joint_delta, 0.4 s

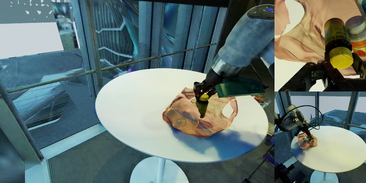R joints -21 7 29 -140 -54 157 83, 550 75 105, 40 -20 -90, 44 90 0, 43. Camera 281 567 404, 75 -45 -48, -53 -85 -2

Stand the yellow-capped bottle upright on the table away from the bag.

R507500490497493507500458
